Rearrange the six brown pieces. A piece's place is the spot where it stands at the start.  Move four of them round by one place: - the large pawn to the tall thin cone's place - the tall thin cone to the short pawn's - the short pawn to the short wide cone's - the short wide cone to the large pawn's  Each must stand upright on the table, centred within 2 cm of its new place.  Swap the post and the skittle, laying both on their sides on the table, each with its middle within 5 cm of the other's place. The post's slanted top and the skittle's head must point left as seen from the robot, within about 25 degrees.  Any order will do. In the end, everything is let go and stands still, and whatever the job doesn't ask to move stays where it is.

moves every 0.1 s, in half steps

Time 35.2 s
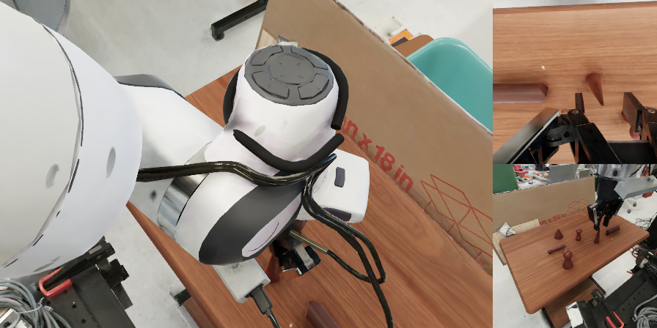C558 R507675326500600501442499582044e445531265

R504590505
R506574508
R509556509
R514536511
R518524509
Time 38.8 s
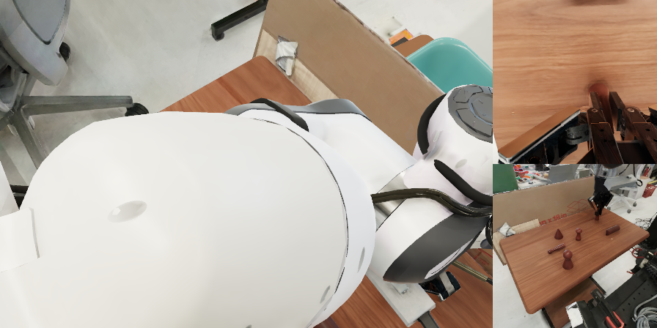C558 R549685322500600498445502583015e466554267

R511502519505496502490
R509494515504496500490
R505496511503496501490
R502498510503496501490
R502498510503496503490
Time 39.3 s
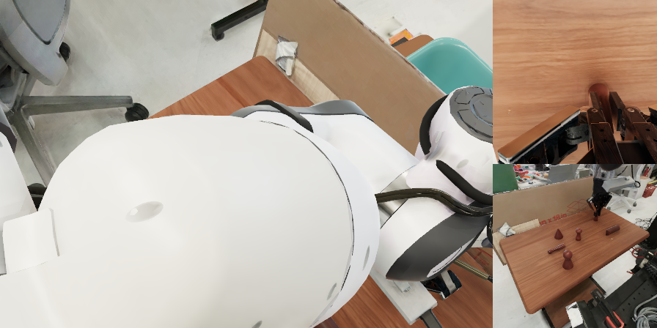C558 R550685323501600498445502583015e467556268

R502498510505496502490
R502498508505496502490
R502498508505496502490
R502498508505496502490
R502498508
R502498508
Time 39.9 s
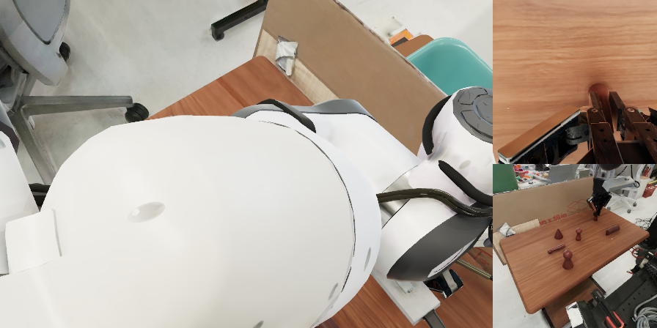C558 R550685323500600499444501583015e467556268

R499498507
R498498505
R497498503
hold
hold
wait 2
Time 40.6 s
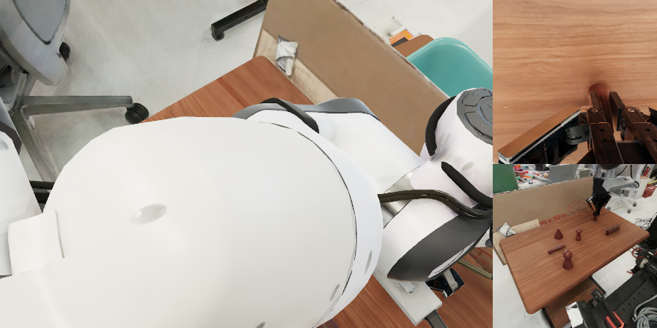C558 R550686324500600500443500582015e467556268

R499498503500500500524
R498498501500500500524
R500482500500500500524
R501464497500500500516
R497428499499500498507
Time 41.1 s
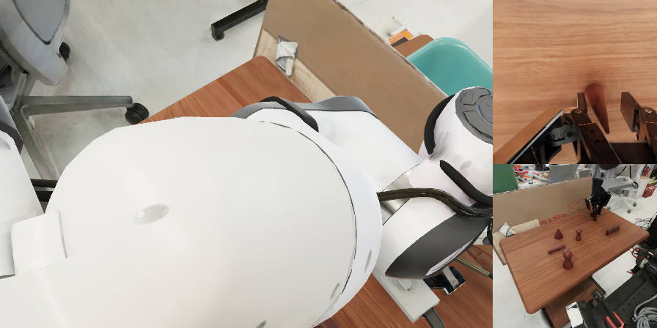C558 R550685325499600501443499582039e467555268

R490396498
R458378504497500499519
R423372509496500500519
R375402520494500501517
R342432525492500502508
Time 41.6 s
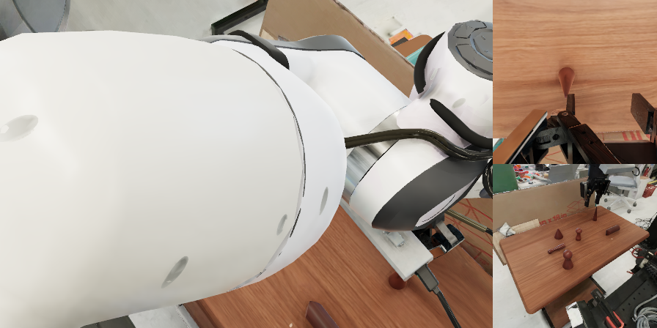C558 R543670333500600504442497581058e460546269

R321460528491502500500
R316474532490504498500
R317480534492506497500
R322478534494506496500
R328476533495506494500
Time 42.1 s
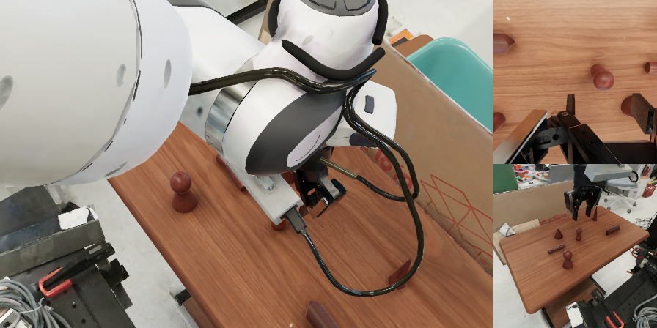C558 R514668344497600502441496581058e449535273

R332476532495506494500
R339482528495506494500
R345490527495506494500
R374502519497506493500
R399514511497508493500
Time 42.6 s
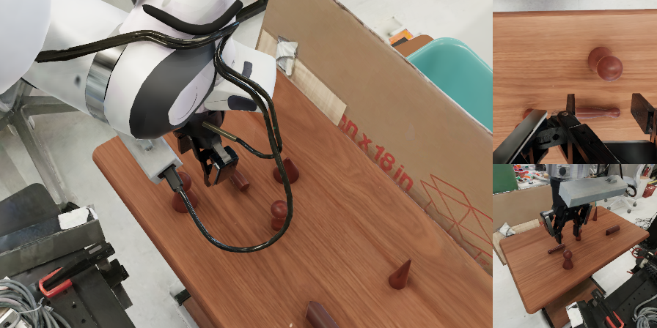C558 R481669357496600501441497581058e437529278

R443512496497508493500
R476510487497506493500
R502500479496504491500
R510496480496504491500
R511494482496504491500
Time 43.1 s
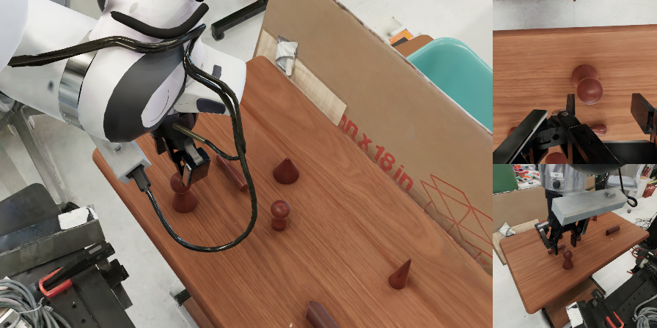C558 R475672357496600501442497582058e436529279

R508494483496504491500
R507494486497504493500
R507494486497502493500
R505492487497502493500
R503492488497502495500
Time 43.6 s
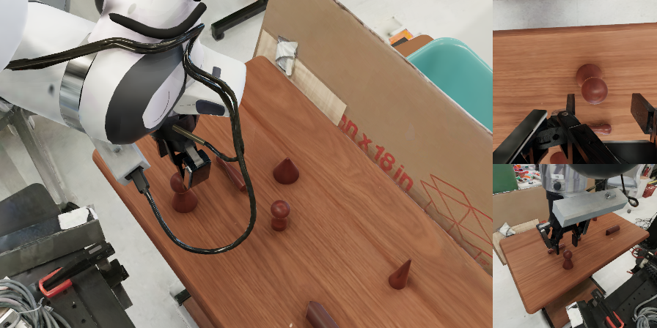C558 R476672356498600500443499582058e436529280

R500490491
R499492494
R501494497
hold
hold
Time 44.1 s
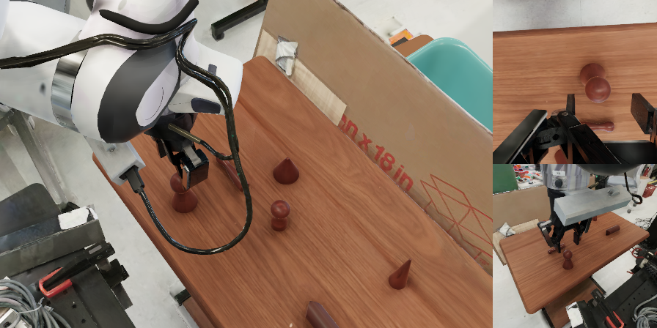C558 R476671355500600500444500583058e434528279

hold
R498504501
R498504501
R499504503
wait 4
R501512502
R501520502
R501538502
R502552504
R503558505
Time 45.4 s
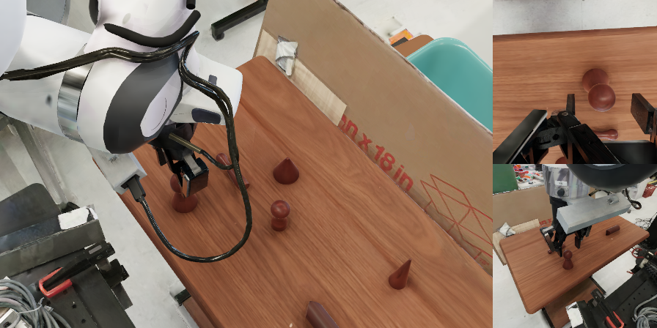C558 R475674354500600499443501582058e435529280

R502558508
R504544509
R507530510
R510516513
R510506513
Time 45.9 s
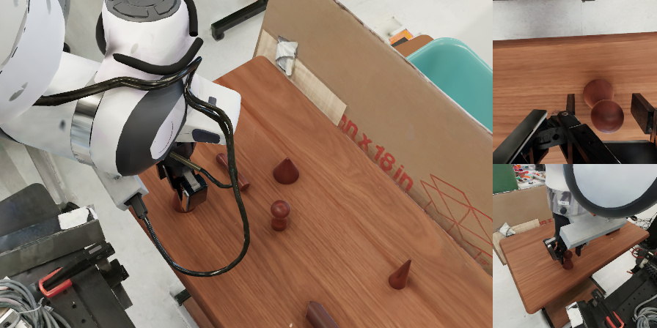C558 R475682354499600499443500582058e440533283

R510502513
R510500513
R510500511501500497460
R510500511501500497460
R506500508502500499460
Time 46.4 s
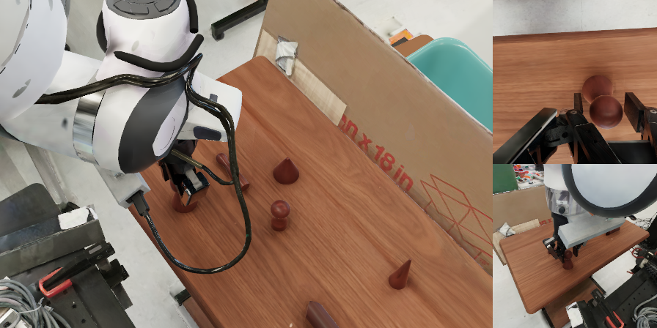C558 R475682355500600499443500582041e440533283

R503502507502500499460
R502502504502500499463
R501502502500500500469
R500502500500500500469
R500502500500500500469
R503490497
R506476493
R528456474
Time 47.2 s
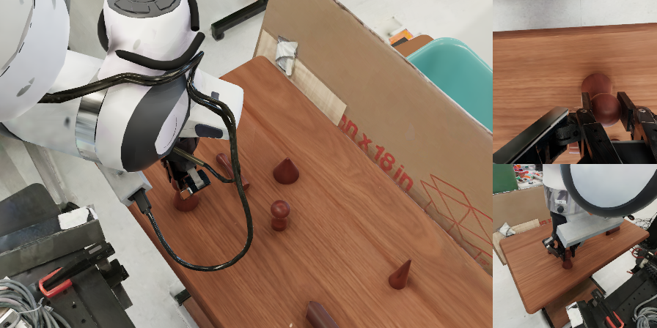C558 R476682356500600500443500582031e440533283

R547436454
R576436421
R595442395
R603458380
R602470373
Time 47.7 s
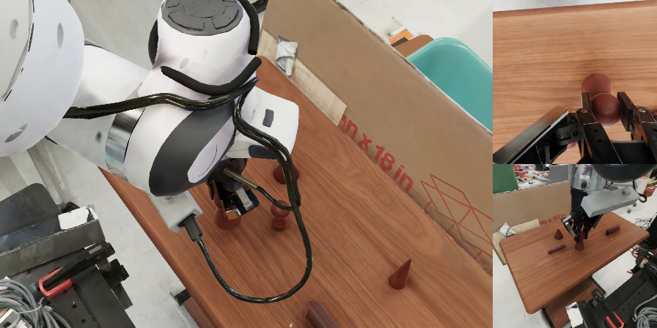C558 R492675345502600501445500583031e440530277

R590486386498496505490
R580498401498496505490
R552512432498496505490
R528528461498496505490
R509528485501496506490
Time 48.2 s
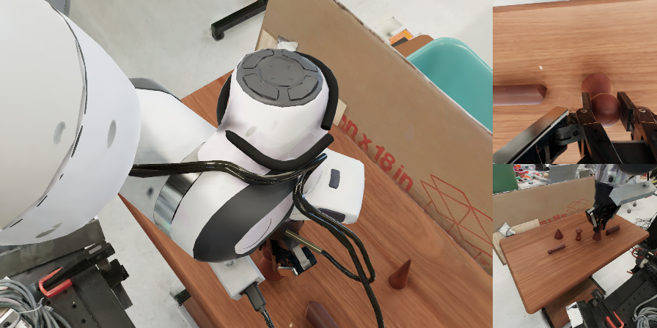C558 R507677327501600499445501584031e444531271

R501524497500494504490
R501518502501494502490
R503512501
R502508499
R502506499
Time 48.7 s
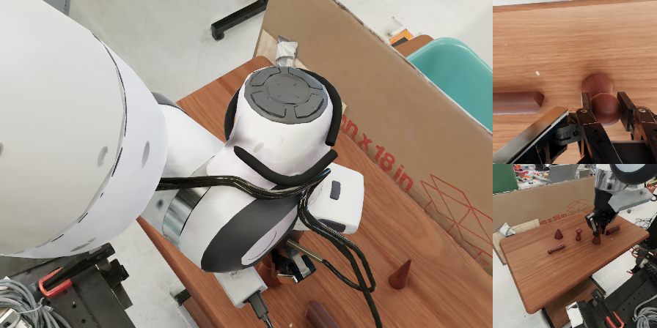C558 R507682327500600500444500583031e447534271

hold
hold
hold
hold
R502498499500498500523
R502496499500498500523
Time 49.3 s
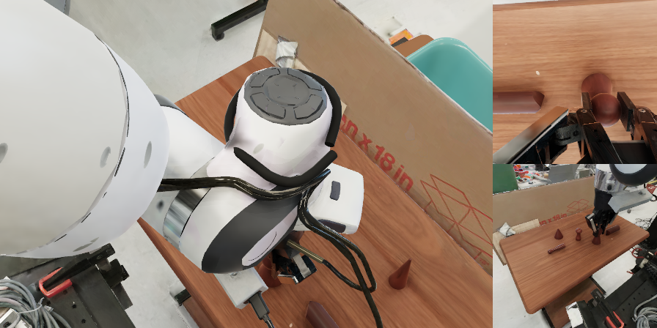C558 R507682327500600500444500583034e447534271

R502482499500498500523
R500466500500498500516
R501440511501500502507
R497416521
R499414555
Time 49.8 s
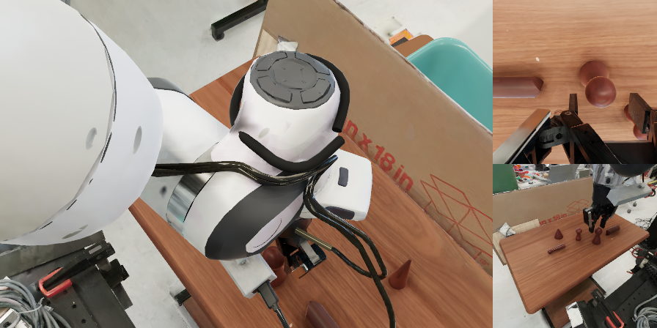C558 R510677330501600501443500582054e446533272

R501422583
R503448616
R506472641498504505500
R507506653498506505500
R514536654499506507500
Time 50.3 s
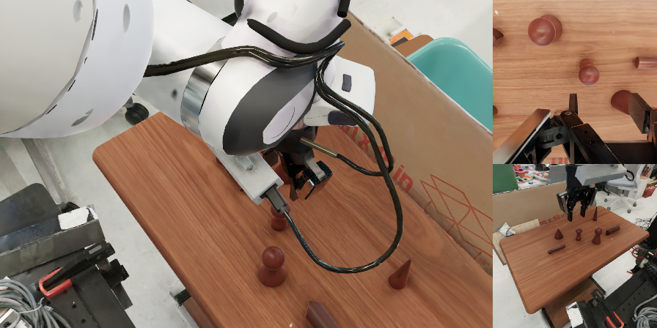C558 R511668352502600501441500581054e445535279

R519560626496506506500
R523572597496506506500
R522562558495508504500
R518546529495508504500
R513522509496506502500
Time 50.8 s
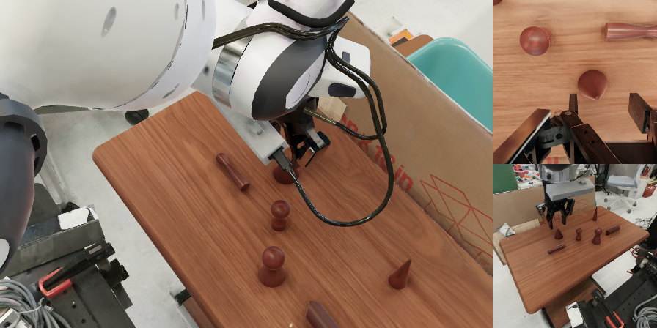C558 R513679368500600502441499581054e453547289

R509502500496506502500
R504492498496506502500
R499488498496506502500
R497490497496506502500
R496492495495506503500
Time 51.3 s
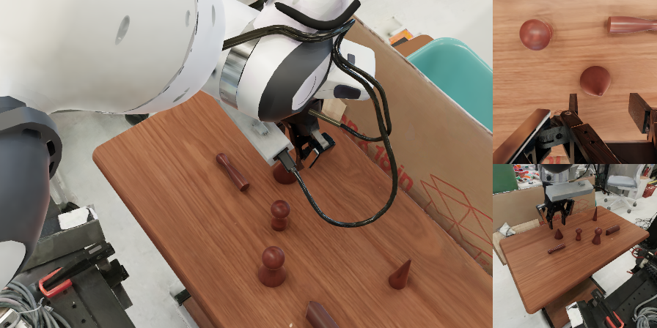C558 R515680368500600501442499582054e454549289

R494492496
R496492500
R496494500
R497496499
hold
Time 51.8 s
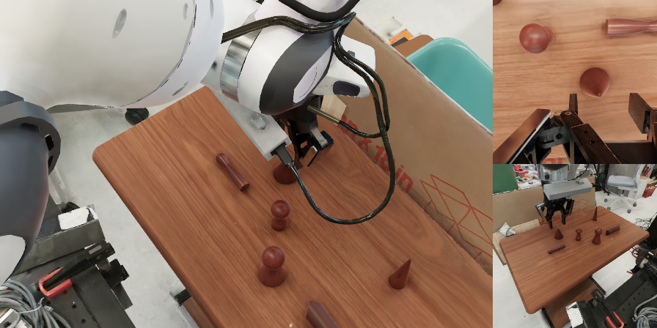C558 R514679368500600499444500583054e454549290

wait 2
R499506498
R498514496
R498532496
R498550496
R498562496
R502568499
R504556505
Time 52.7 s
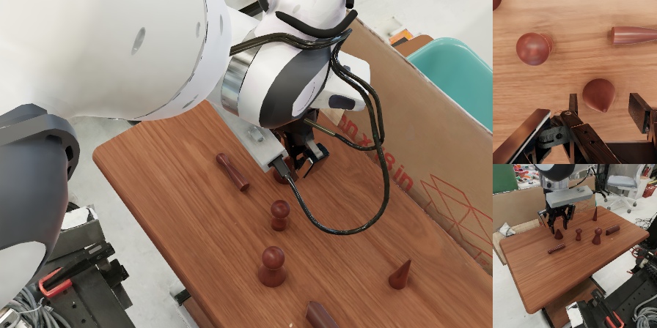C558 R513685366498600498444501583054e456551290

R508544507
R510528511505500496500
R512516512505500496500
R511512510505500496500
R511512510
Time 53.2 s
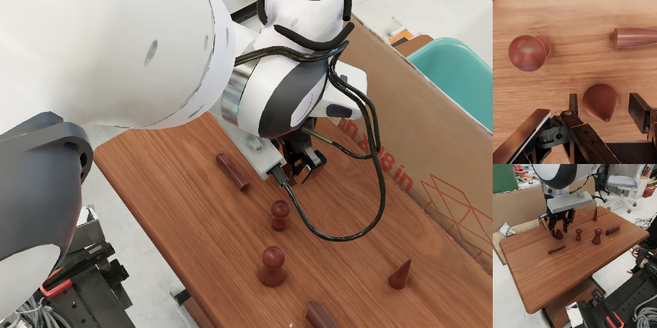C558 R513688367498600498444500583054e457553291

R510512508503500497460
R510512508503500497460
R508512507503500497460
R505510506502500499460
R502506504502500499467
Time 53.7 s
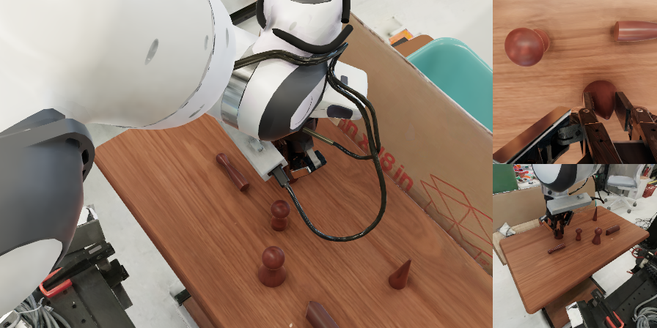C558 R514689367500600499443500583028e457554292

R501506502500500500472
R500506500500500500472
R500504500500500500472
R500504500
R500504500
R499504498
R499504498
R499504498
R499504498
R499504498
R497492499
R497478499
R477448493
R458416486
R419394473
R383376457
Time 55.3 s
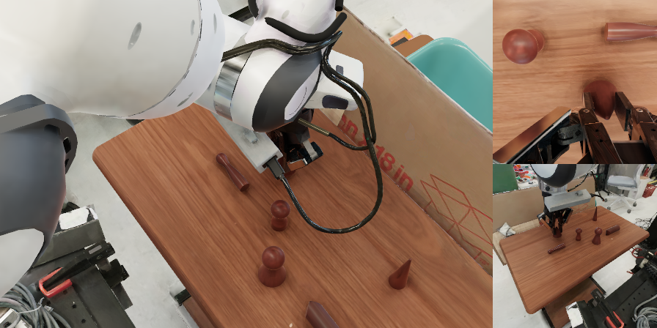C558 R511684369501600500443500582027e454550291

R351392439
R336414426
R336452417
R342484416
R371514425
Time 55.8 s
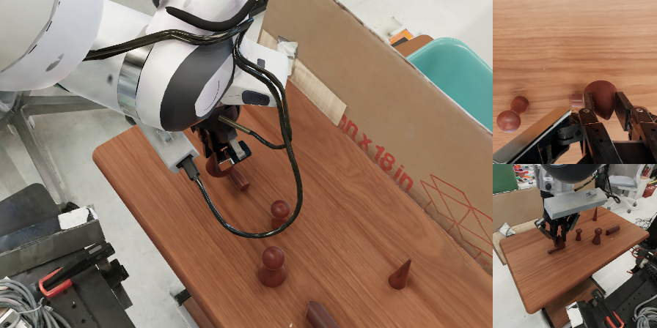C558 R486677362500600500443500582027e442536286

R395534439
R434540453
R466540465
R486528475
R494518483
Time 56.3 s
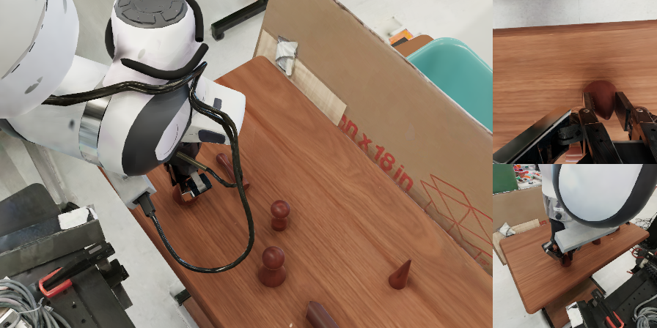C558 R476687357499600500444499583027e441536288

R496510486
R496504491
R497498493
R497498493
R497498493
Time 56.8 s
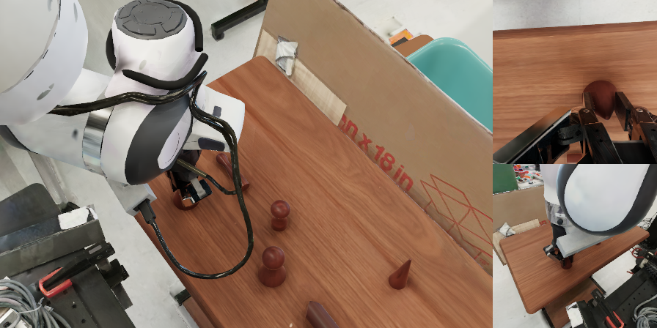C558 R476689356500600500444500583027e442537289

R496498491
R496496491
R496496491
R496496491
R496496491
R496496491
R496496491
R496496491
R496496491
R496496491
R496496491
R497498493
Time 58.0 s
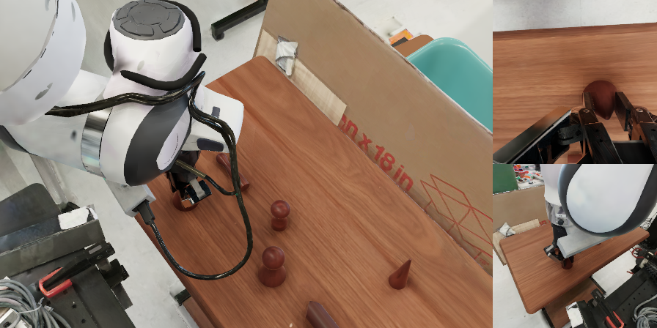C558 R476689356500600500443500582027e441537289

R497498495
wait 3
R501498502
R501498502
R502498504
R502498504
R501498502
R502498504
R502498504
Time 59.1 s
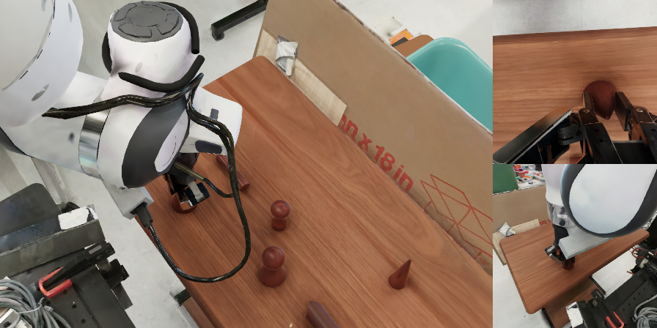C558 R475689355500600500444500583027e441536289

R502496504500500500525
R501496502500500500525
R501482502500500500525
R501468502500500500519
R514442498500500500509
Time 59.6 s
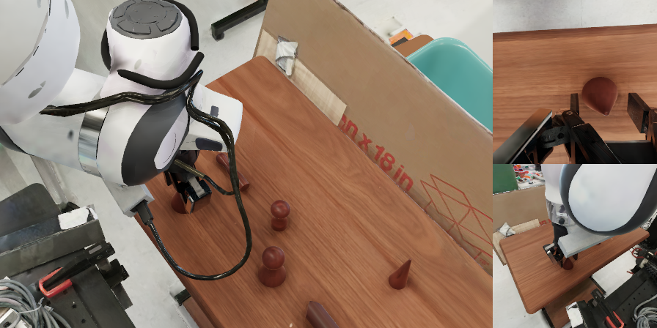C558 R476687355501600500443501582052e440535288

R525422493
R561420480
R593430468
R626448462
R641464461501496506500
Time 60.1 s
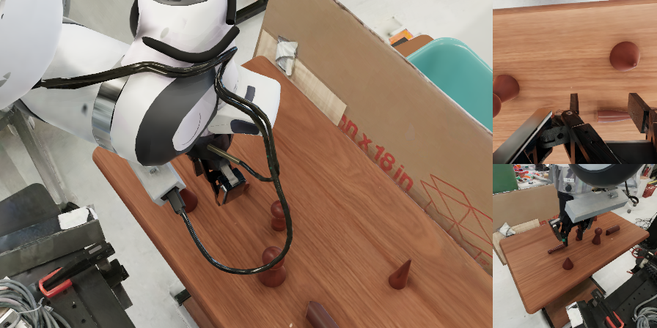C558 R490675351503600499445503583052e438531282

R637478468502496508500
R628488476502496508500
R592506490503496507500
R563518502504496509500
R531522510504496509500
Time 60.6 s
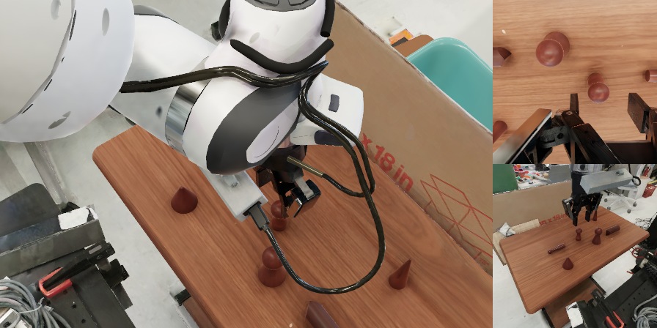C558 R509671345504600499445503583052e443533279

R515520513502496510500
R509516514502496508500
R508510512503496507500
R507510510503496507500
R505508511503496507500
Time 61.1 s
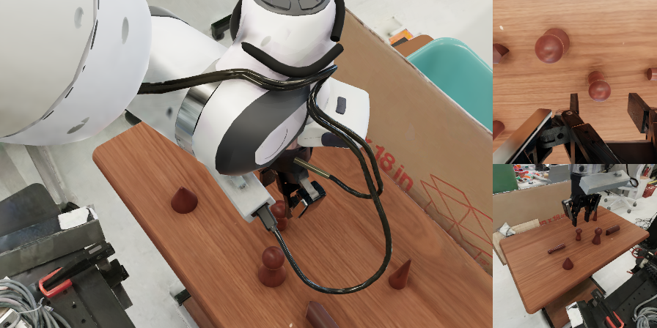C558 R510672345502600499444502583052e444534279

R504508509503498505500
R503508507
R502506504
hold
hold
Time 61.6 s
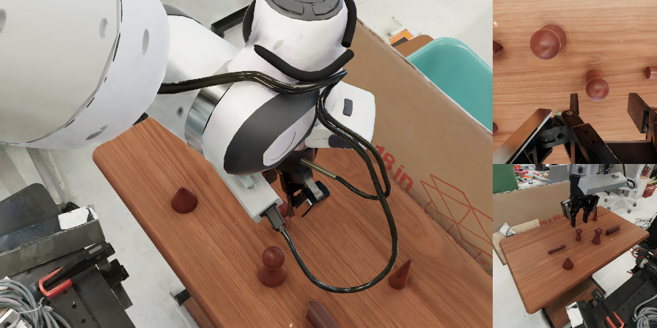C558 R511674346500600500443500582052e446536280

R499496498
R499496498
R499496498
R499496498
R499496498
R499496498
R499496498
R499496498
R498506496
R498514496
R497532497
R497550497
R498562496
R502568499
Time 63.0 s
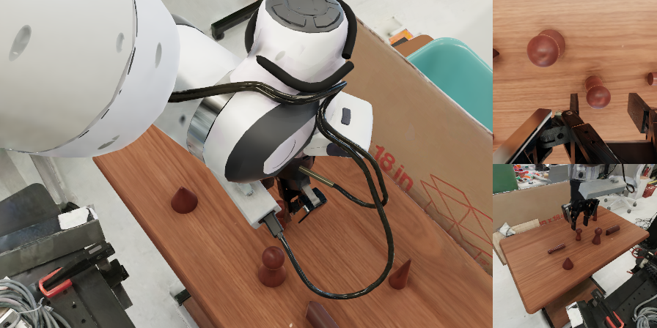C558 R510676346498600500443499582052e448537280

R505558502
R509546505
R510530507499500494500
R512520508499500494500
R512514508499500494500
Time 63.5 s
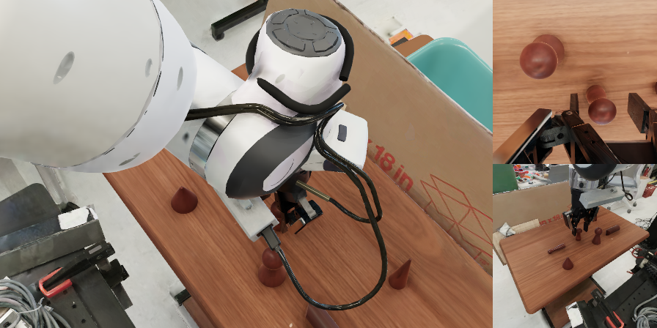C558 R509683345497600500443498582052e450540281

R512512508499500494500
R511514506499500494460
R511514506499500494460
R510514507499500494460
R507510506500500496460
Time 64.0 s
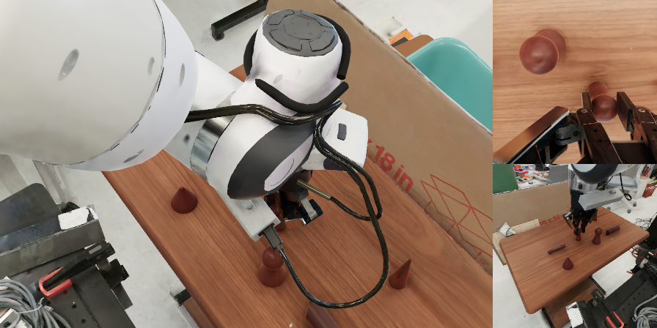C558 R510683346499600500443500582029e450541282

R503506503501500497469
R502506499500500500472
R501506497500502500472
R501506497500502500472
R499506498
